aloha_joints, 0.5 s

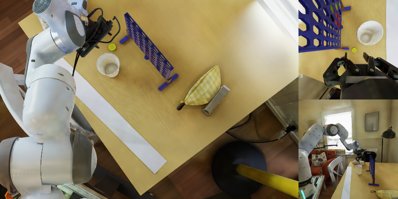R joints 21 38 10 -93 -35 124 -18, 632 266 126, 17 -33 -93, -91 31 -27, 66. Camera 400 -70 1266, 10 6 -99, 49 -87 0
[0.361, 0.662, 0.179, -1.618, -0.613, 2.161, -0.313, 0.76]

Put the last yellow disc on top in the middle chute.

[0.410, 0.898, 0.193, -1.369, -0.687, 1.994, -0.708, 0.76]
